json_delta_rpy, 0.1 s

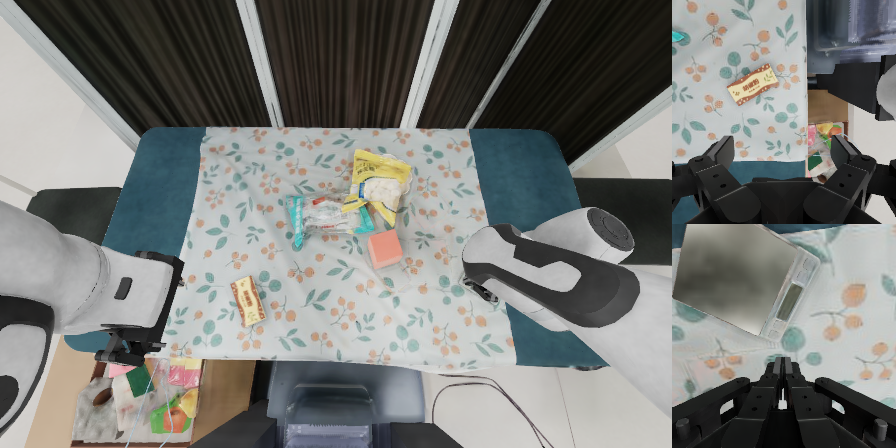R 439 -332 77, 0 17 -99, -99 11 2, 2. L 325 247 306, -4 2 -100, -100 4 4, 85. Camera 282 -25 761, 40 3 -92, 2 -100 -2

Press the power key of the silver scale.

{"right": {"grip": 0.00}}
